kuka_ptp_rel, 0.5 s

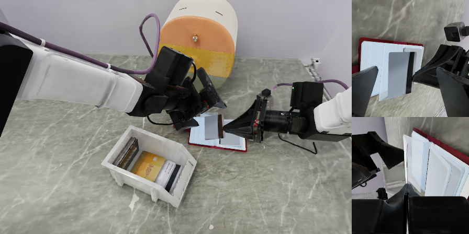R joints -4 117 47 25 -65 43, 359 -167 45, 37 88 -30, -5 -31 -95, 0. L joints -43 124 80 7 5 -61, 389 -113 65, 53 -61 -59, 4 -68 73, 91. Camera -14 -20 501, 66 -1 -75, 1 -100 3

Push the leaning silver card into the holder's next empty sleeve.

R: PTP_REL {A1 -0.10, A2 0.06, A3 0.01, A4 0.21, A5 -0.19, A6 0.22}
R: GRIP(0.0)
L: PTP_REL {A1 -0.42, A2 1.20, A3 0.69, A4 0.40, A5 0.14, A6 0.24}
L: GRIP(91.6)
